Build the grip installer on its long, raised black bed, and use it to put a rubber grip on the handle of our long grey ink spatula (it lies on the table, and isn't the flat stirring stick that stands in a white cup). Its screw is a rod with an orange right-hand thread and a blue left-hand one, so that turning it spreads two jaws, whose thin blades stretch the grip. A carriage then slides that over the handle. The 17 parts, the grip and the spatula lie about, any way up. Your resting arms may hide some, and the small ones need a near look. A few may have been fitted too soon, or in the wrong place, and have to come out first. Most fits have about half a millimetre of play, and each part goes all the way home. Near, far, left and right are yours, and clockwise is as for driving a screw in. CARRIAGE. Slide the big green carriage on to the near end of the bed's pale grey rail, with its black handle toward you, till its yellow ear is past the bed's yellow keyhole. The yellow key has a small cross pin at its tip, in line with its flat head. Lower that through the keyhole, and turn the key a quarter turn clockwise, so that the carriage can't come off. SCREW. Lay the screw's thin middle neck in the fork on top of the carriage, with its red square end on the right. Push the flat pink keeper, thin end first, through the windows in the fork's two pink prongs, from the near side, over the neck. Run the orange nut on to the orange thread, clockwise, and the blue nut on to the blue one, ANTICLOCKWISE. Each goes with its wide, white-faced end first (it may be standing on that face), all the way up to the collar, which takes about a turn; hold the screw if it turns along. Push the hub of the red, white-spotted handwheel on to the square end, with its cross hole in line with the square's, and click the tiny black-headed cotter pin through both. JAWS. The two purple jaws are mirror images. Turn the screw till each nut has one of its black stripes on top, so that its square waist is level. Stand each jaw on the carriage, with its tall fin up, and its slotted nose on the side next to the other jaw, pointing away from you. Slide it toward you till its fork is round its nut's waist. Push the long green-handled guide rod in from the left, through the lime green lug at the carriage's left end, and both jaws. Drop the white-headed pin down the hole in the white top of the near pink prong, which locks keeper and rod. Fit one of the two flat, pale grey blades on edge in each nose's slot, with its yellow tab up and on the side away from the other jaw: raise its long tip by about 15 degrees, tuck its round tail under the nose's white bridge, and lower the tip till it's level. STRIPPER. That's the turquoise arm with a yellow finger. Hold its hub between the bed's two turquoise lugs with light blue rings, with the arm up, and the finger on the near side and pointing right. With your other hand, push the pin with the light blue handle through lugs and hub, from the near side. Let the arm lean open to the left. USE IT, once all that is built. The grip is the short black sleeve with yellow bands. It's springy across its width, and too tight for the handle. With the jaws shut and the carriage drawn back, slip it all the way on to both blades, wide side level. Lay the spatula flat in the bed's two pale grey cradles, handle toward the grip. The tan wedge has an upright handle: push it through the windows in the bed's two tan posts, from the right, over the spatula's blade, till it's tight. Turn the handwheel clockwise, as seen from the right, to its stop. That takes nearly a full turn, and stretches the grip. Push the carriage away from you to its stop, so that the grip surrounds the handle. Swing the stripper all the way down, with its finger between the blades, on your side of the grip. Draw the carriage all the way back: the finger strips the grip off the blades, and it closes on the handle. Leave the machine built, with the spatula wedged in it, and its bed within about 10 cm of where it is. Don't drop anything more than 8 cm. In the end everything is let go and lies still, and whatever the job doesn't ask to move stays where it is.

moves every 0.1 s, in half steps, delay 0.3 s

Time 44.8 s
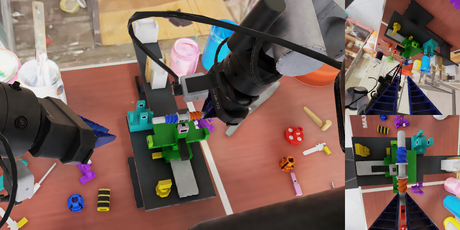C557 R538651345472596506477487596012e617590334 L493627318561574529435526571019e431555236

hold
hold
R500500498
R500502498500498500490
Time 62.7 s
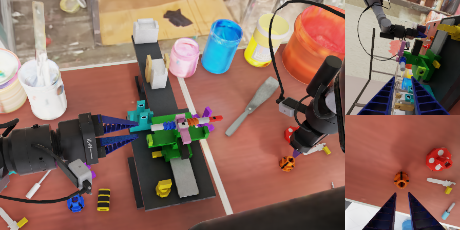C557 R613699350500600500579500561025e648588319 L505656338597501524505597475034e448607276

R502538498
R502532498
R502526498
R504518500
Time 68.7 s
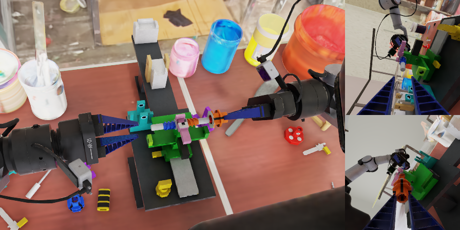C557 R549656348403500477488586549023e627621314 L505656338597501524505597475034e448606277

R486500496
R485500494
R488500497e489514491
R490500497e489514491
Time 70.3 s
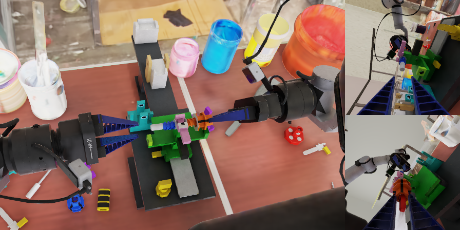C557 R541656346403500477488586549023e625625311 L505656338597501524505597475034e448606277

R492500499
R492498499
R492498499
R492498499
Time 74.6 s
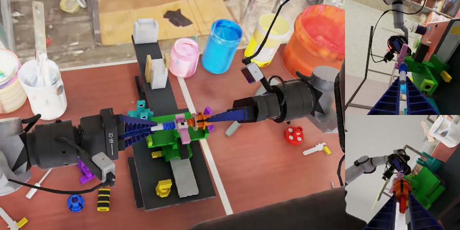C557 R540656346403500477489586549023e625626310 L515655340597502524505595470013e448605277

R494498497
R492498497
R492498497
R494498497
R494498497
R492498497
R492498497
R494498497
R494498497
R492498497
R492498497
R494498497480500496490 L500500500514502500490
R496496498461500490490 L500502498528502499490
R494496497435500483490 L500502498546500505490
R492496497416498481490 L500502500559500512490
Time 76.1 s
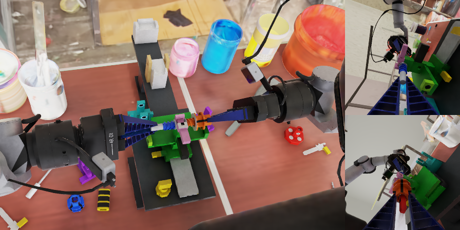C557 R540656346403500477489588546023e624626310 L515655340597502524505596472013e448605277

R492498495412498480490 L500500500561500513490
R490498497412500480490 L500500500561500513490
R490496497412500480490 L500500500561498513490
R490496495412500480490 L500500500561498513490
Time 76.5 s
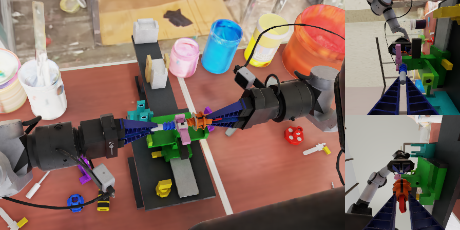C557 R540656346403502477503600496023e624625312 L515656340597500523498600509013e450609277

R490496497411500482490 L500500500561500513490
R490496497411500482490 L500500500561500513490e513504511
R490496497412500480490 L500500500563498513490e513502513
R490496497412500480490e506510485 L500502498561500515490
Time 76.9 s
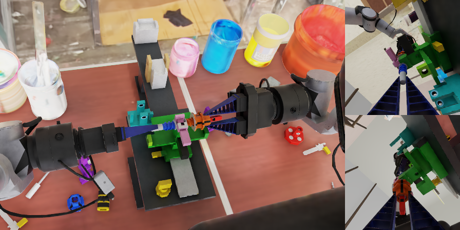C557 R539656346403502477516579440023e622624313 L515656340597500523489587548013e451611276

R490496497412502480490e508512483 L500500500561500515490
R490494499413502482490 L500500500561500513490
R490494499411502482490 L500500500561500513490
R490496499412502480490 L500500500561500513490
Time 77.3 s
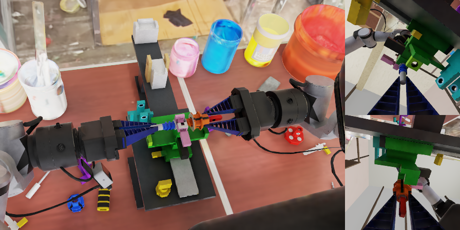C557 R538656346403502477523511403023e623625312 L515656340597500523480548586013e454612278

R490496499412502480490 L500500498561500513490
R490496499412502480490 L500500500561498513490e509498509
R490496499412500480490 L502500500561498513490e507496511
R490496501412500480490 L502500498563500515490
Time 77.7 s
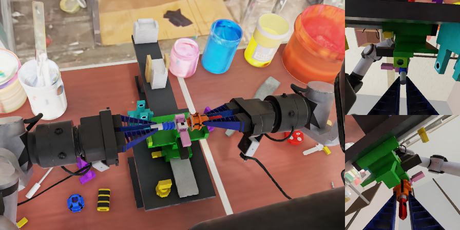C557 R538656345403501477518444419023e627625309 L515656340597500523477500597013e457614279

R490496501412502478490 L500500500563500515490
R490496501414502478490 L500500500561500515490
R490496501414502480490e512490503 L500500500561500515490
R490496501412502480490e508492503 L500500500563500513490
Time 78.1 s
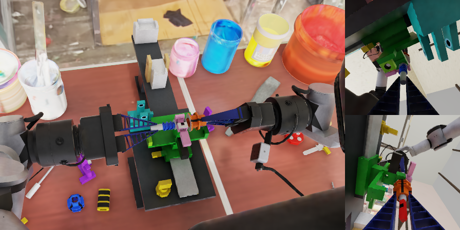C557 R537656345403501477505404474023e632623309 L515656340597500523479453586013e458614281

R492496503412502480490 L500500500563500513490
R492496503412500478490 L500500500561498513490e493488505
R494498501414500478490 L500500500561498515490e489484505
R494500501414502478490e499492510 L500502500559500516490
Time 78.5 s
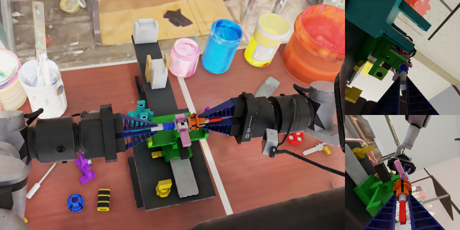C557 R536656345403501477490409541023e636620310 L515656340597500522488416553013e459614281

R496500502424502482490e496498504 L500500500553500512490
R498498502437502485490 L500500502545498509490
R498498502453500489490 L500500502533498508490
R498500502465500492490 L500500502524498505490
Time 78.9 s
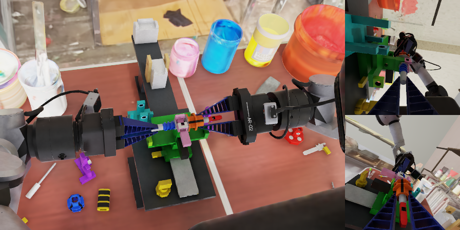C557 R536656345403501477479456587023e636616313 L515656340597500522498401510013e457612282

R498500502482500496490 L500500502512498501490
hold
hold
hold
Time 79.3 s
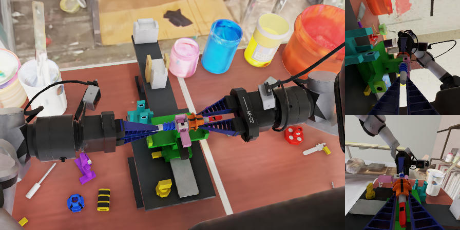C557 R535656345403501477477488596023e635615315 L515656340597500522503401487013e456611281

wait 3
R500500500500500500514 L500500502500500500514
R500498500500500500510 L500500500500500500510
R500498500500500500508 L498502500500500500506
L494504499
R510500503 L488502499
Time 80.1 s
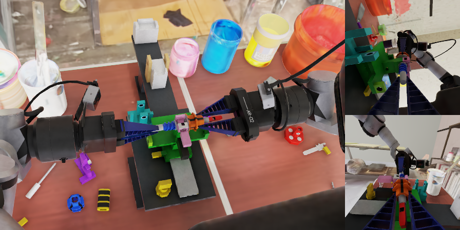C557 R535656345403501476476489597028e635615315 L515655340597499523502401487018e456612281

R520500504 L480502496
R531500509 L465502492498498500500
R539500510 L455504487496496498500
R557502516 L457498491490482481500
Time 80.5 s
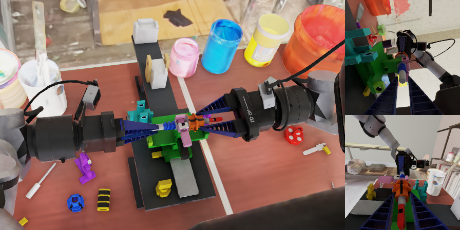C557 R536656345403501476476489596033e635615315 L515655340597499522502401486022e456612281

R568502518 L466492496484468464500
R557502516510502501500 L469490489477464449500
R539502510520502504500e507510487 L465488488474462443500
R512500501523500507500e502518484 L467488486475464439500
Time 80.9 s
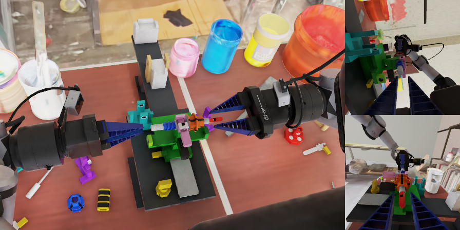C557 R545655347403501476476489596033e637613314 L506654339594490532493401490022e456615277

R492500499525500509500 L465488488475464437500
R488498497519500506500 L467488488477466433500
R492500497514500504500 L469488489479470431500
R496500498508500501500 L469486489484472430500
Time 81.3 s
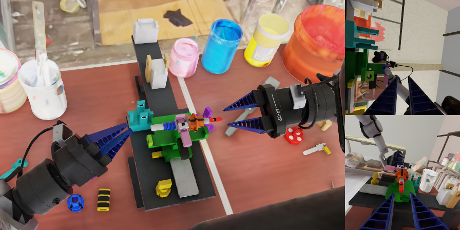C557 R551656348403501476477474594033e639614313 L499650337571462560453412500022e454624263

L467486488484474430500
L469486489486478428500
L467488488490478428500
L469488489492480427500
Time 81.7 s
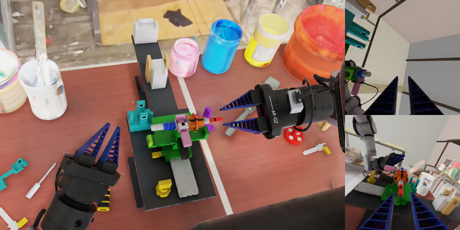C557 R549655348403501477478466591033e639616312 L492648336536447577420440496022e458631252

L469488489494482425500
Re499508494 L469488487496482425500e533520453
Re499510494 L469490487496484425500e533518451
L464492484498486423500
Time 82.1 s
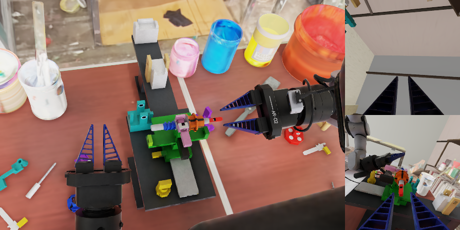C557 R549655348403501477478466591033e639616312 L484645334488448585402495483022e464637242

L464492484502486424500
L466494482504486424500
L466494480504488424500
L462496478504490424500
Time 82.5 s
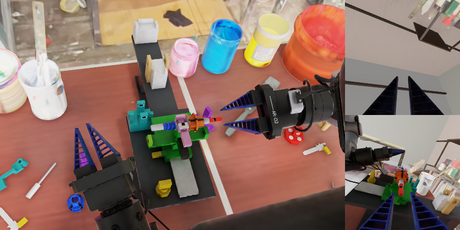C557 R550656348403501477478466591033e639616311 L476643332454467582416547472022e470640234

L458496475506490424500
L449498470506488424500
L443500466504488424500
L448526462498486427500
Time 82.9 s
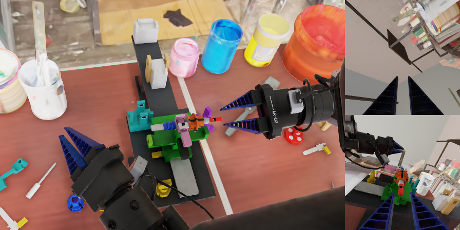C557 R550655348403501477478466591033e639616311 L468644328436498577458585467022e472640228

L456548463494484429500
L483572476490482428500
L507582489488482428500
L519590496484480430500
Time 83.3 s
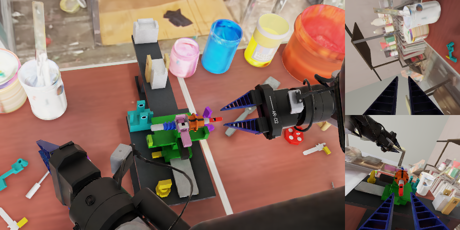C557 R550655348403501477478466591033e639617311 L459649321439535571513593465022e470638221

L518590498481476434500
L518596498468478440500e527522567
L521602496456482443500
L518592498450490456500
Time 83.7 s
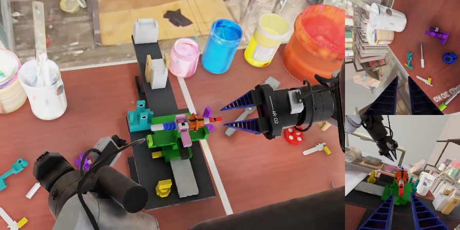C557 R550656348403501477478466591033e639617311 L462668319460571558562567460022e473639224

L514586498447500468500
L516570498454504477500e464478591
L512556497460502483500e461474576
L503540494471502493500
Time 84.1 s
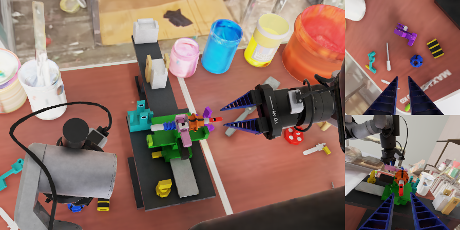C557 R550656348403501477478466591033e639617311 L467688318487595527584525452022e475641240

L504528496481502494500
L503514494490502497500
L502504498e487492505
Le488494501
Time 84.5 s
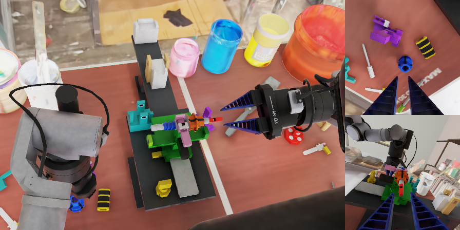C557 R550656348403501477478466591033e639617311 L469698318499600504585503447022e470638254

L496502498
hold
hold
hold
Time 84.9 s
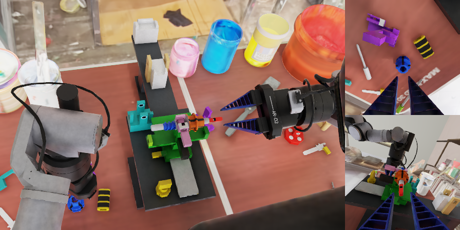C557 R550656348403501477478466591033e639617311 L470699317500600501585501447022e469637256

hold
L498508498498498500525
L498514498498498500525
L500516498500500500513
L502518498e480492496
L502528496e478490498
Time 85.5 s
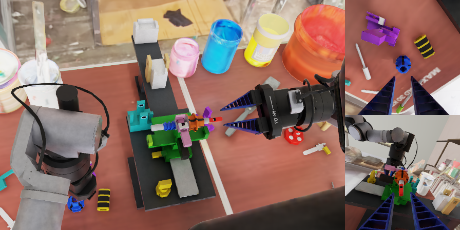C557 R550656348403501477478466591033e639617311 L470700317500600500585501447038e469637256

L496534498
L502530500
L500524500
L500516500
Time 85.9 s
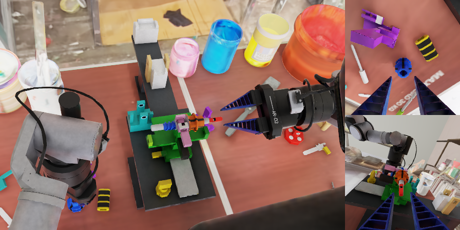C557 R550656348403501477478466591033e639617311 L470705317499600501585501447045e467636255

L500512498e486492502
L502506500e486492502
hold
hold
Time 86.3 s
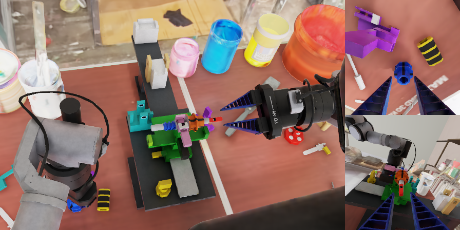C557 R550656348403501477478466591033e639617311 L470709317500600501585500447045e467636255

hold
hold
L500500500500498500460
L500500500500500500460
L500500500500500500469
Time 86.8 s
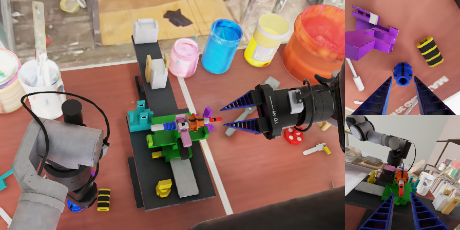C557 R550656348403501477478466591033e639617311 L470710317500600500585501447045e465635255

L500500500500500500478
L500500500500500500478
L500500500500500500478
hold
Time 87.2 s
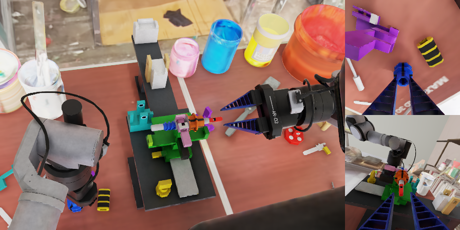C557 R550656348403501477478466591033e639617311 L470710317499600500585501447023e465635255

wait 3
L500478500
L500456500
L504440496492486497490
L511436489485470494490
L520436486477454493490e454448551
L524440479468442495490e425416562
L509444475463440504490
